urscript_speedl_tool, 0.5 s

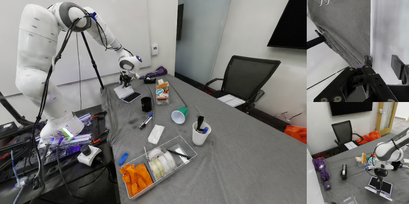R -341 450 966, -63 75 21, 59 64 -50, 34. Camera 553, -4 57 82, 100 6 0

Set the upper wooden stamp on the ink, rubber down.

speedl(in_tool([-0.018, -0.001, -0.085, 0.00, 0.00, 0.00]), a=5)
rq_move(151)
